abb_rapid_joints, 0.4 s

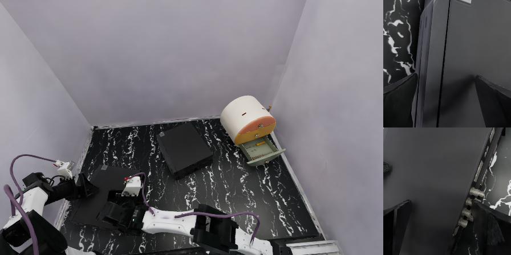R joints 75 135 110 -16 42 62, 246 265 95, 80 36 -48, 13 -88 -45, 83. L joints 41 95 63 -42 45 31, 304 426 93, 62 -41 -67, -12 -89 43, 83. Camera -48 -33 873, 65 -2 -76, -7 -100 -3
T_ROB_R: MoveAbsJ [74.6,135.0,110.1,-15.8,42.5,61.5], vmax, fine, tool0;
T_ROB_R: g_MoveTo 83.0;
T_ROB_L: MoveAbsJ [40.7,94.6,63.3,-42.0,45.2,31.1], vmax, fine, tool0;
T_ROB_L: g_MoveTo 83.5;

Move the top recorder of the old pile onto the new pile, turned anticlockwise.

T_ROB_R: MoveAbsJ [74.7,137.8,115.4,-16.3,42.0,61.7], vmax, fine, tool0;
T_ROB_R: g_MoveTo 84.2;
T_ROB_L: MoveAbsJ [39.3,93.5,62.0,-43.6,45.9,29.5], vmax, fine, tool0;
T_ROB_L: g_MoveTo 83.7;
